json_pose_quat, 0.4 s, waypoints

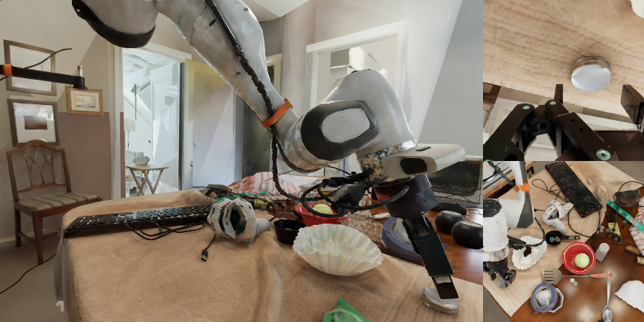R 629 -338 37, 12 -38 -92, 94 33 -2, 61. Camera 168 -378 244, 68 73 -9, 73 -68 2
{"arm": {"position": [0.629, -0.338, 0.037], "rotation": [0.162, 0.564, 0.800, -0.126], "gripper": 0.061}}

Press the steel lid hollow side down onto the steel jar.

{"arm": {"position": [0.630, -0.341, 0.014], "rotation": [0.173, 0.561, 0.800, -0.123], "gripper": 0.062}}
